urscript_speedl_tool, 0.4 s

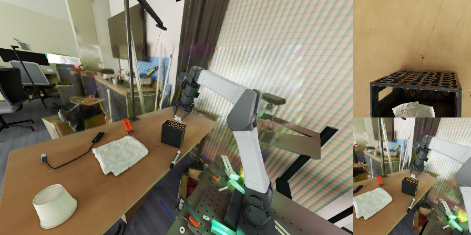R 39 242 515, -14 93 34, 91 26 -32, 46. Camera 438, 5 43 90, 99 -12 0

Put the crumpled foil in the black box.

speedl(in_tool([-0.021, 0.013, 0.124, -0.28, -0.14, -0.03]), a=5)
rq_move(111)
